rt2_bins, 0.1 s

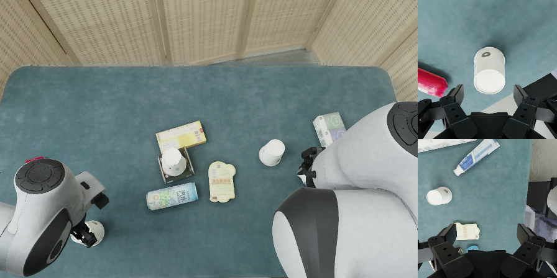R 329 -240 314, -1 -1 -100, -100 -2 1, 85. L 270 285 114, -21 19 -96, -64 -77 -1, 72. Camera 235 -37 870, 35 -2 -93, 0 -100 2

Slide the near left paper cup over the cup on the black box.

0 128 128 128 128 128 128 0 128 128 123 128 128 128 44
